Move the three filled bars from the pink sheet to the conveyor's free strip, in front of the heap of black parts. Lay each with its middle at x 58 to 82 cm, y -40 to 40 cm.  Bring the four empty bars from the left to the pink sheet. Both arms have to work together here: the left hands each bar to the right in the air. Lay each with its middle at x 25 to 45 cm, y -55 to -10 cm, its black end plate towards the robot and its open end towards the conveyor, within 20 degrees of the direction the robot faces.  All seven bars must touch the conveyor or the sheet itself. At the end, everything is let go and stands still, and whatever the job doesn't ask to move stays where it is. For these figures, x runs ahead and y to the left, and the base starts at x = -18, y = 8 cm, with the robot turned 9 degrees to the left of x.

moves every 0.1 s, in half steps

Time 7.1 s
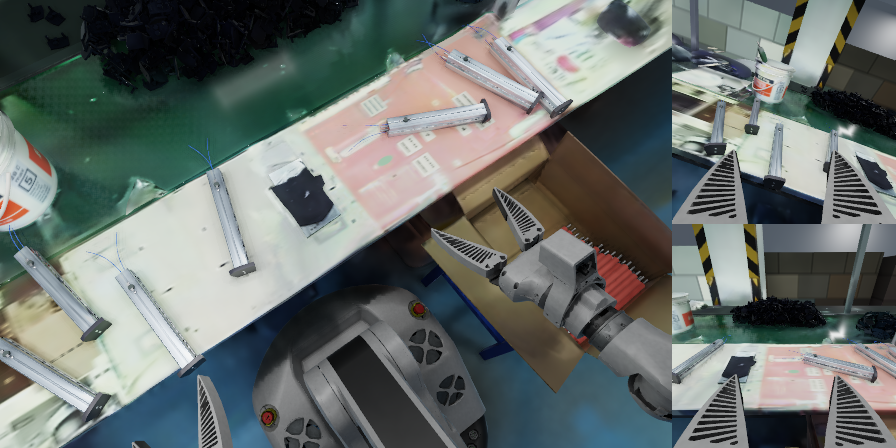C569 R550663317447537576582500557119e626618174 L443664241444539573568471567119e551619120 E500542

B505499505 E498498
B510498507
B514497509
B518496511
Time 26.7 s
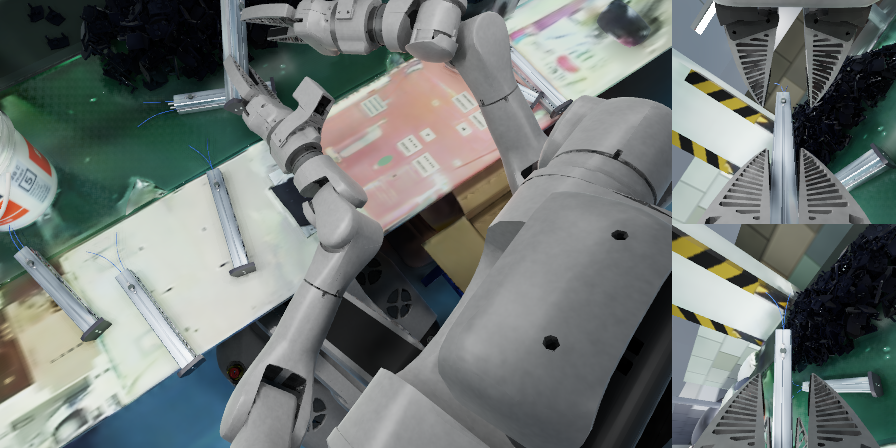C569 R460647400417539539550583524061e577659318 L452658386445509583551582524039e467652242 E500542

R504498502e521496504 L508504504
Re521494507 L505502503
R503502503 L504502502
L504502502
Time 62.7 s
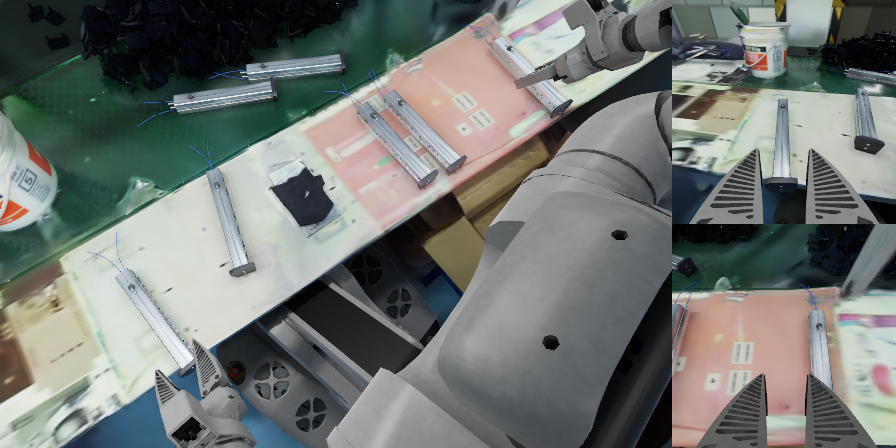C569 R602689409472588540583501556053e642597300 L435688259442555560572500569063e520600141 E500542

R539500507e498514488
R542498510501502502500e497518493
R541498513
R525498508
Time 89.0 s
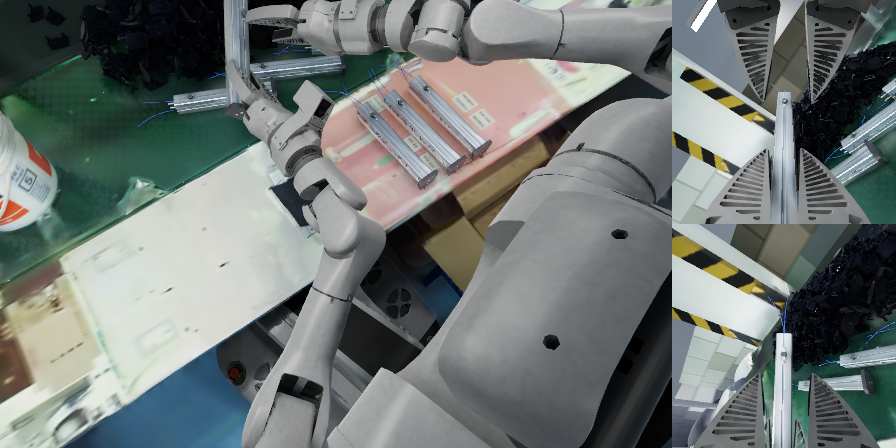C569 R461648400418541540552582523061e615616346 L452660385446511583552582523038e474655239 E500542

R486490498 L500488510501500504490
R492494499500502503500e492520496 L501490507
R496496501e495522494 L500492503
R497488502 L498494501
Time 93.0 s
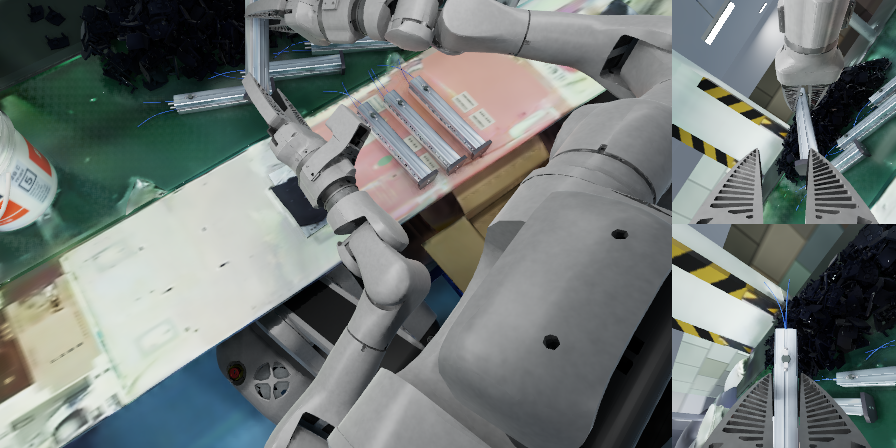C569 R458654413421543544556580522034e607624348 L466650366446509583550583524063e480659228 E500542

R572544522500504484490 L496500424e516514418
R575544520502502483490 L492500422e526512408
R576542518502502483490 L500508423
R579544516501502482490 L498506430
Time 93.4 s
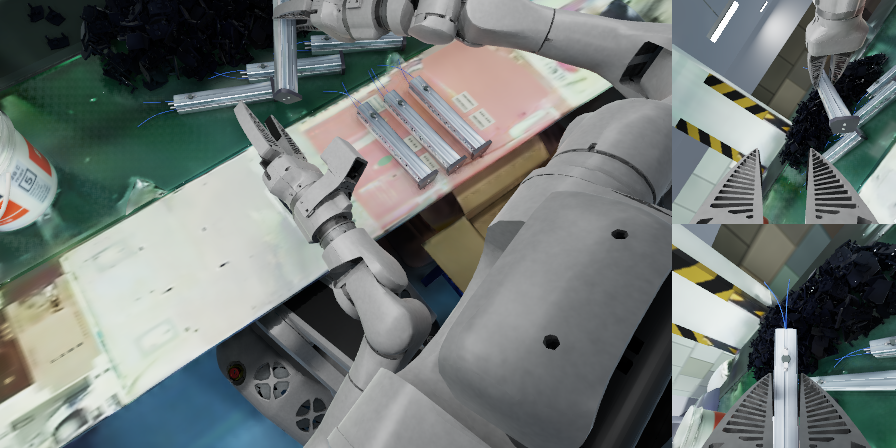C569 R471659417426549546563574523034e612624344 L464649351445509583550583524063e482661213 E500542

R578542514502500480490 L493502437
R581542512502498480490 L497500461e523498443
R584542512501498479490 L499500486e534500463
R586542511501498479490 L509506498
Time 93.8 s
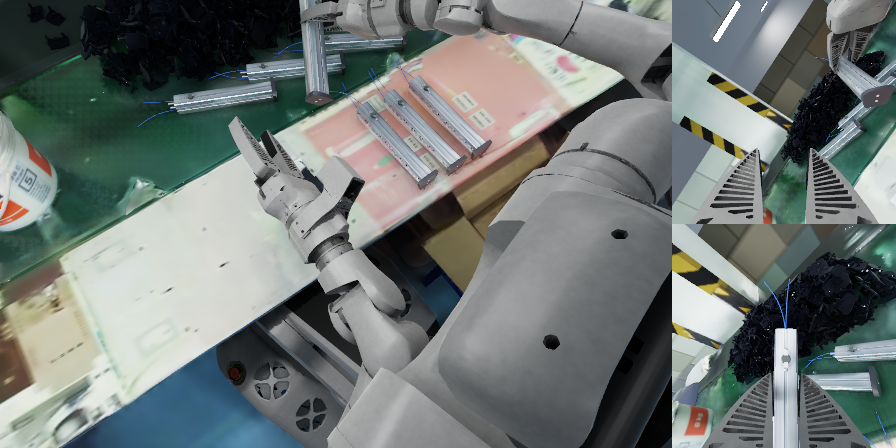C569 R484664420431557545571565526034e616622340 L464649345445509583550583524063e484661204 E500542

R586538508501496479490 L504504499
R588538504501496479490
R589538506501496479490
R589540503500494477490 Le518500488
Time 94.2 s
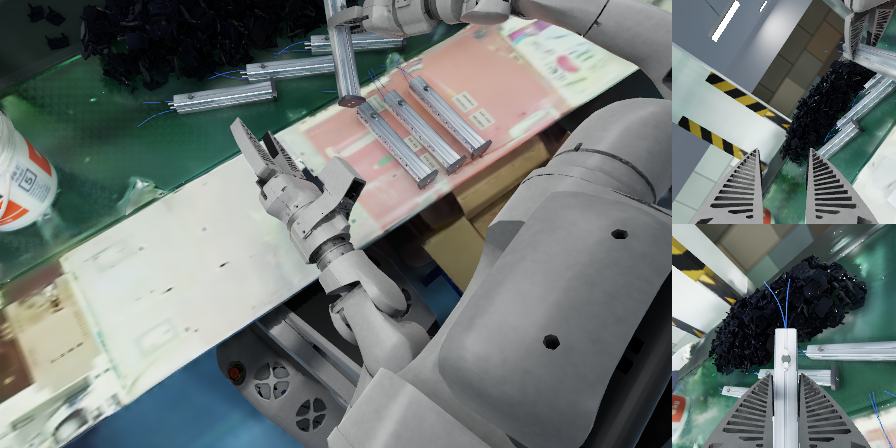C569 R497668421436564543577556530034e620619337 L464649345445509583550583524063e485661204 E500542

R591538504500494477490 Le522500485
R591536502500494477490 L506504501
R592534500501492476490
R591534499501492476490
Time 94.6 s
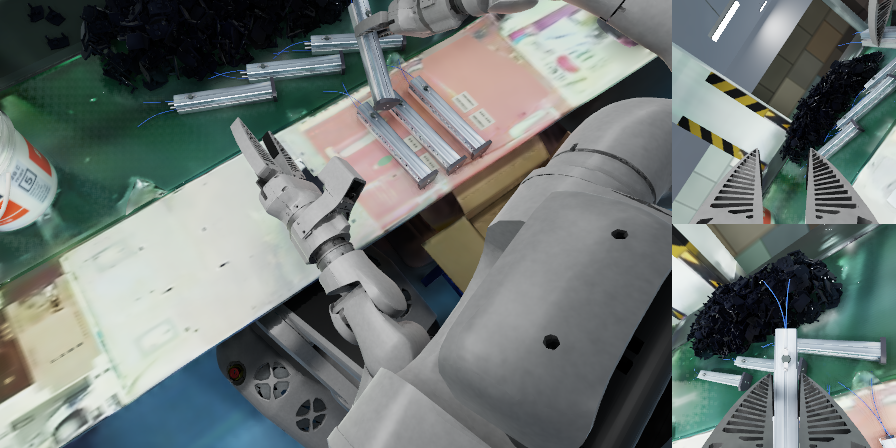C569 R512672421443572540582545536034e623616336 L464649345445510583551583524063e487661203 E500542

R592534496500492477490
R592532496500492477490
R594532496500492477490
R595530493500490477490
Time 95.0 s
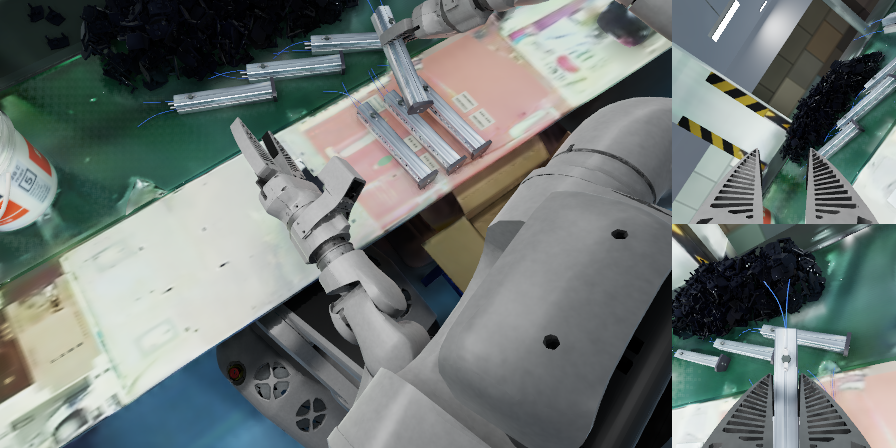C569 R525676420450579537584533543034e625613335 L464649345445510583551583524063e488661202 E500542

R595530493501490476490 Le511500491
R596530492500490474490 Le511500491
R595528491498490476490
R597528489498490476490
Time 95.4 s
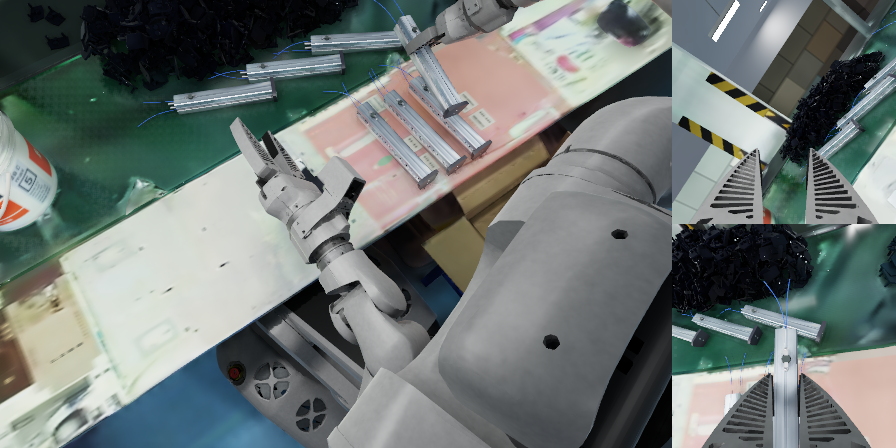C569 R540679418459585533584521550034e627610335 L464649345445510583551583524063e489661202 E500542

R597528489498490476490
R597530489498490476490
R595530491500492477490e521464488
R566522493500496484490e521458488
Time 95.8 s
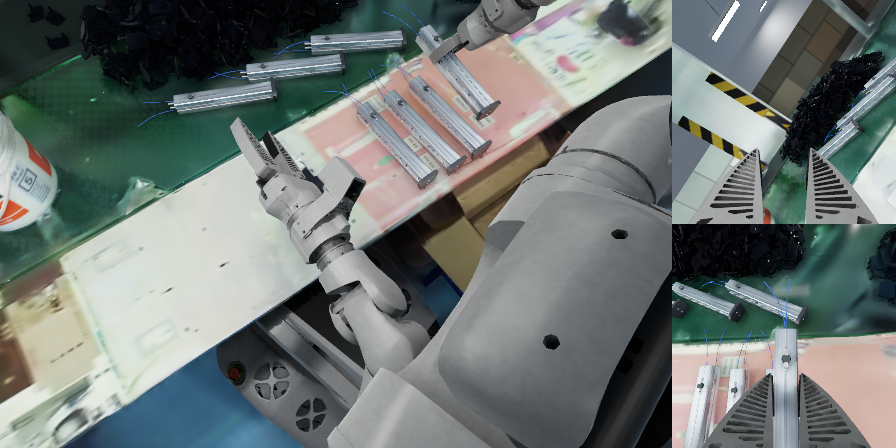C569 R553683416467590530581511557034e628606334 L464649345445510583551583524063e489661202 E500542

R562530491499498483490
R563530496500496484490
R563524498502496486490
R550518496500500490490e514468492
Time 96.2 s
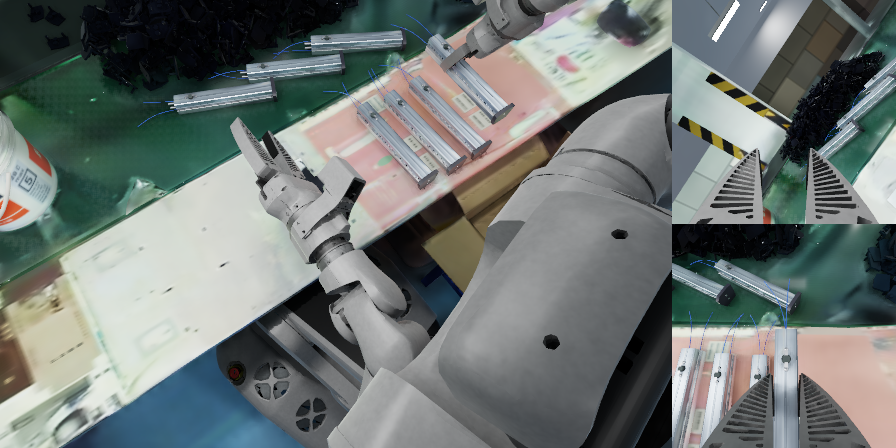C569 R559687416472591529579505561034e630603334 L464649345445510583551583524063e489661202 E500542

R540522496498500491490e513464494
R539528497500500490490
R540526502501502492490
R534520504501504494490
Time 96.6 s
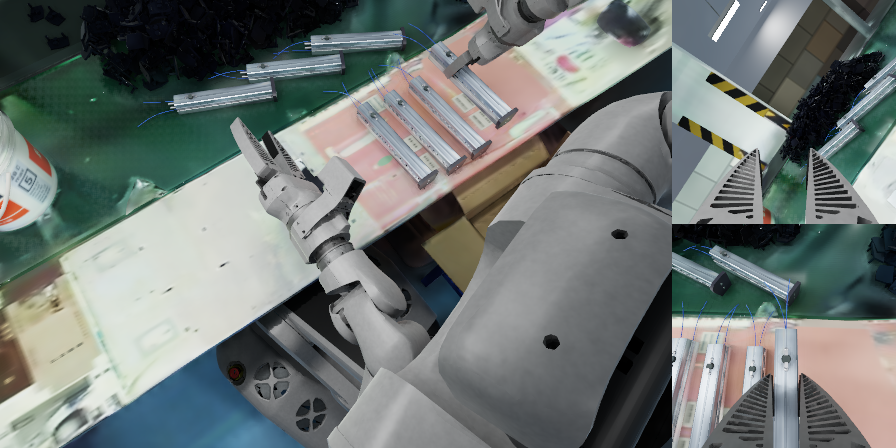C569 R561691414474592528579504562033e631599334 L464649345445510583551583524063e489661202 E500542

R531514503
R532514505501502494490
R532514505502502493490
R532514505502502493490
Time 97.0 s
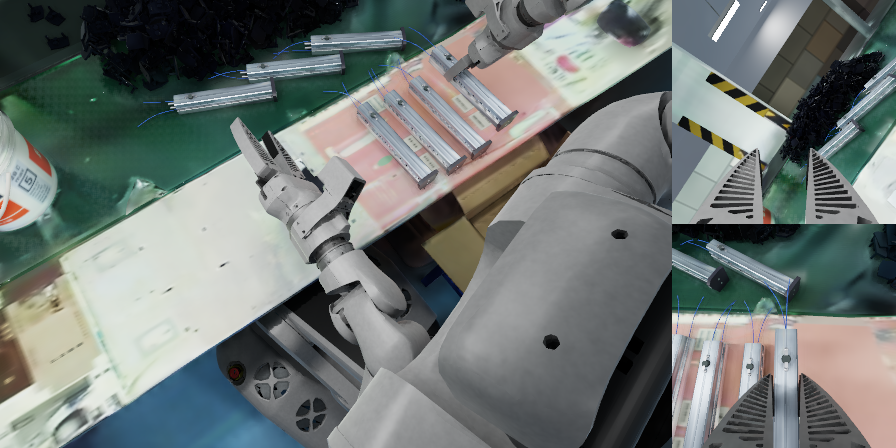C569 R562693414475593528578503562033e631599333 L464649345445510583551583524063e489661202 E500542

R531512506502502496490
R529508505
R528504506502504496490
R529504505501504494490
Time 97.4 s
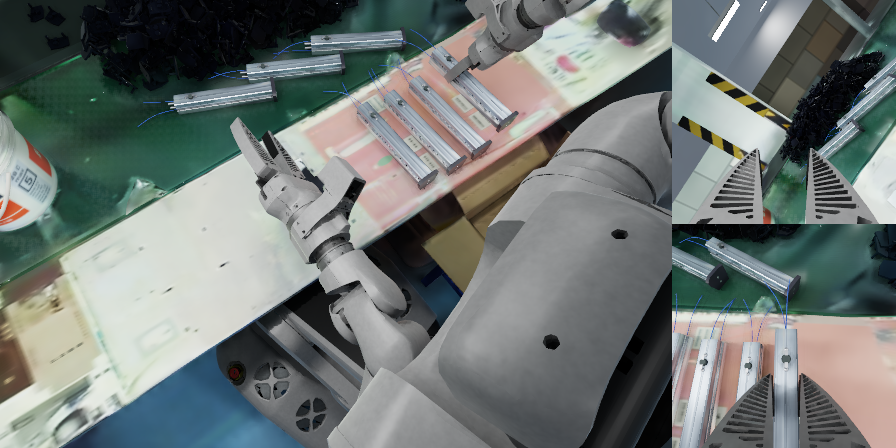C569 R563694414474593528578503563033e631599333 L464649345445510583551583524063e489661202 E500542

R528504506501504494490
R527504504502504496490
R521504501
R513502500
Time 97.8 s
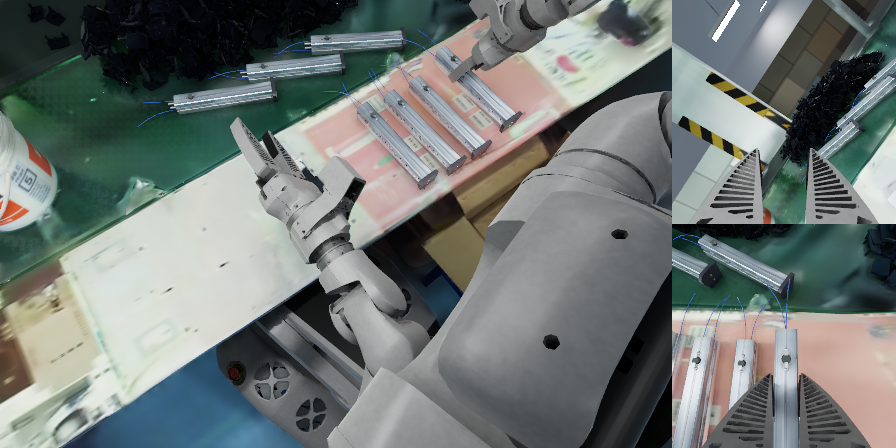C569 R565694415476593529579501561033e632599332 L464649345445510583551583524063e489661202 E500542

R506500501
R506500501
hold
hold
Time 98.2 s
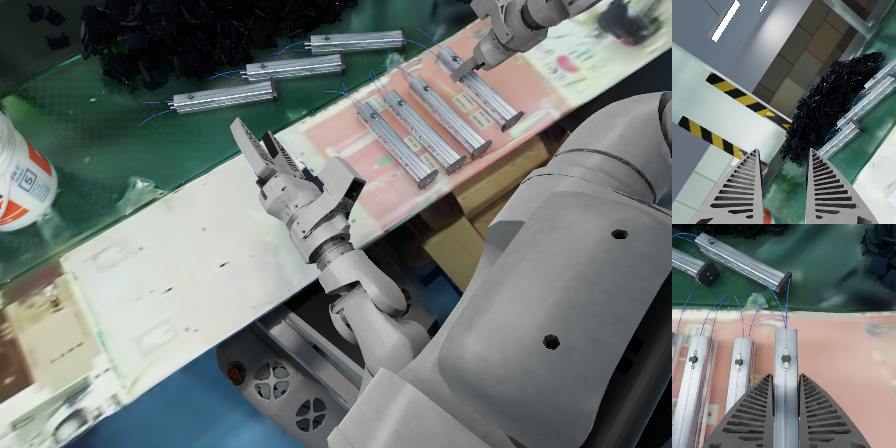C569 R566694415477593529579501561033e632599332 L464649345445510583551583524063e489661202 E500542

hold
hold
R499518498
R499534496499500498490
R496540498
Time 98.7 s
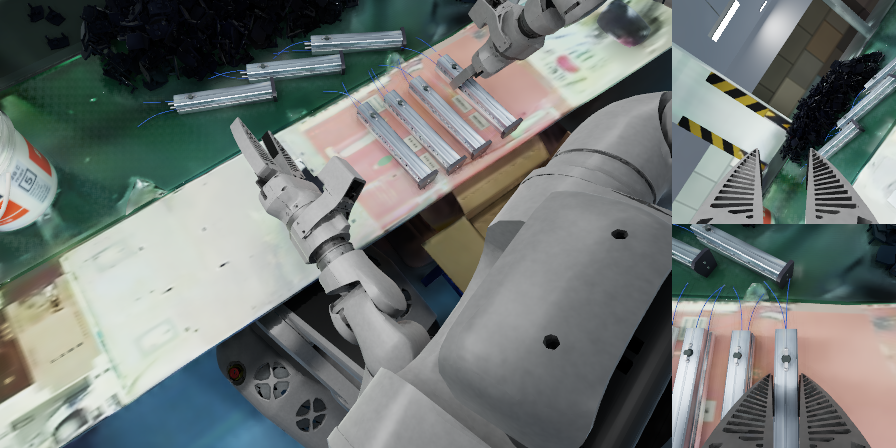C569 R567700413478594528579501561033e632600332 L464649345445510583551583524063e489661202 E500542

R495536507
R496528508
R495518507
R495508507501500502522
